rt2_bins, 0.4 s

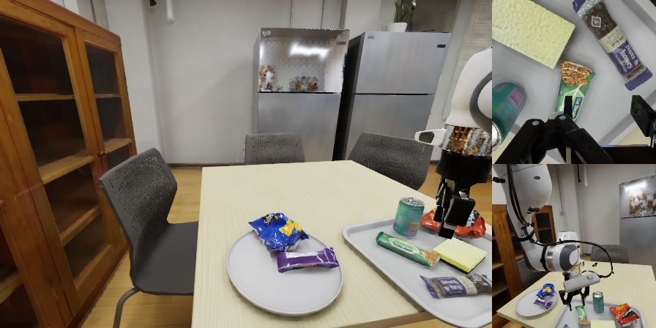R 431 -168 122, 0 -1 -100, -62 79 -1, 61. Camera 196 364 394, 90 -31 -32, -33 -95 0

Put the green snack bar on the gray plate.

0 138 124 127 127 129 100 80
